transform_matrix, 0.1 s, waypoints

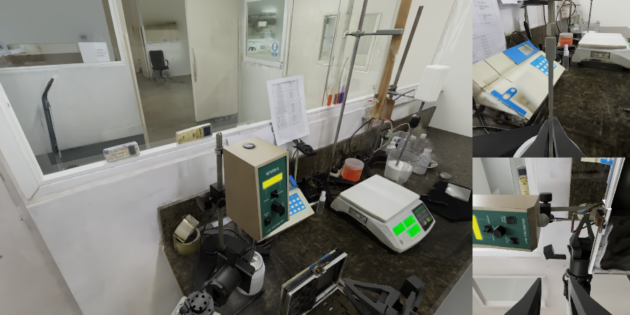R 439 -171 231, 70 71 0, -1 1 -100, 23. L 596 17 150, 81 -59 -6, -59 -81 -4, 3. Base. Camera 150 59 690, 88 0 -48, 0 -100 0
right matrix: 0.709 -0.006 0.705 0.439 -0.705 0.005 0.709 -0.171 -0.008 -1.000 0.000 0.231; gripper: 0.023
left matrix: 0.024 -0.591 0.806 0.596 -0.065 -0.805 -0.589 0.017 0.998 -0.038 -0.058 0.150; gripper: 0.003
base: 0.000 0.000 0.000

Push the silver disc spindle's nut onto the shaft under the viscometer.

right matrix: 0.707 -0.008 0.708 0.439 -0.707 0.013 0.707 -0.171 -0.015 -1.000 0.004 0.230; gripper: 0.024
left matrix: 0.032 -0.456 0.889 0.593 -0.045 -0.890 -0.455 0.014 0.998 -0.025 -0.049 0.152; gripper: 0.000
